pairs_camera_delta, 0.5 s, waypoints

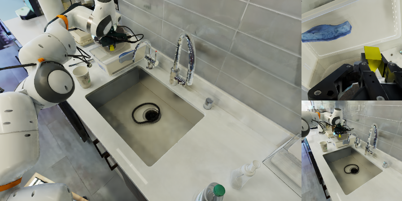R -237 -325 1057, -12 32 94, -94 27 -21, 23. Camera 762, 0 -63 -77

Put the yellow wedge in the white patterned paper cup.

position x=-132 y=+116 z=-118 rotation rx=-18.7 ry=+9.6 rz=+5.3 grip=-23
